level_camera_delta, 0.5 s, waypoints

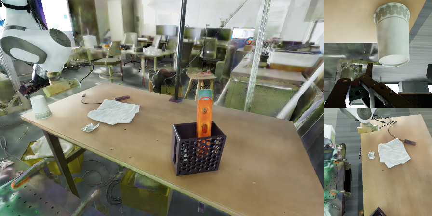R -553 282 668, -64 71 28, -40 0 -91, 81. Camera 401, 1 45 89, 100 -2 0

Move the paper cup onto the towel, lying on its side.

R471543515500500500499
